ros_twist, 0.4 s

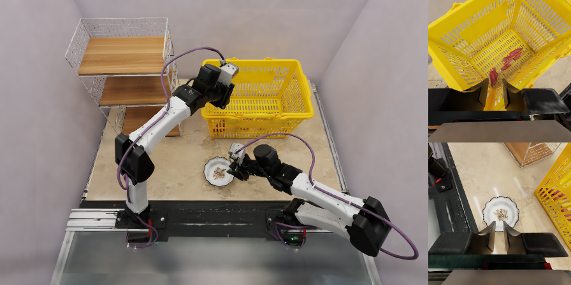R 176 -54 127, 33 80 -49, 92 -38 -1, 21. L 422 -29 263, 64 -53 -57, -62 -78 2, 34. Camera -162 17 957, 48 -1 -88, 0 -100 1

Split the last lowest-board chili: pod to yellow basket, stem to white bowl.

right_twist: {linear: {x: 0.000, y: -0.001, z: -0.001}, angular: {x: 0.00, y: 0.01, z: 0.00}}
right_gripper: {position: 0.022}
left_twist: {linear: {x: -0.026, y: 0.014, z: 0.041}, angular: {x: -0.05, y: -0.09, z: -0.02}}
left_gripper: {position: 0.034}
